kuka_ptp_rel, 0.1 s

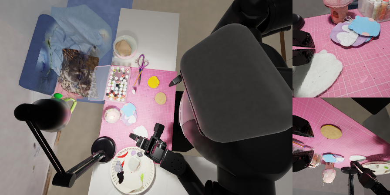R joints 86 -21 -15 -137 92 -23 -11, 96 -175 111, 65 50 -57, 44 36 82, 31. L joints 23 40 -38 -123 -73 30 -33, 313 132 11, 64 -23 -74, -69 26 -68, 0. Camera 225 61 882, 2 -19 -98, -100 -8 0

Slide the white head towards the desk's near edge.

R: GRIP(30.5)
L: PTP_REL {A1 1.85, A2 1.90, A3 -0.29, A4 -1.06, A5 -0.17, A6 -0.87, A7 1.43}
